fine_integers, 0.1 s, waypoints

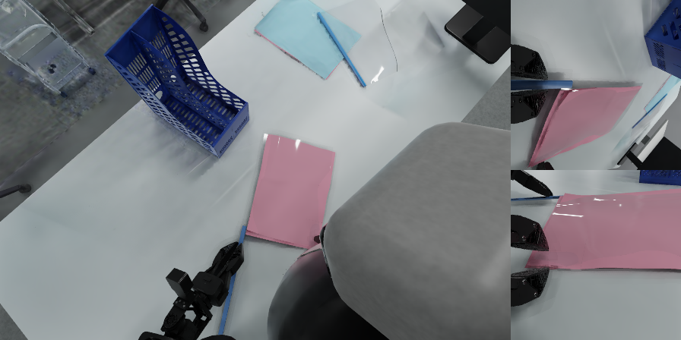R 67 -51 19, 41 57 -71, -41 -58 -71, 22. L 148 171 26, 47 -74 -49, -54 -68 51, 12. Camera 158 112 860, 20 -9 -98, -41 -91 0
6738,-5135,1873,-22656,7216,-3036,2217,14803,17064,2619,21752,-4255,8943,1187

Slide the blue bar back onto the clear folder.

6642,-5269,1970,-22539,7363,-3033,2166,14486,17071,2539,21766,-4292,8808,0
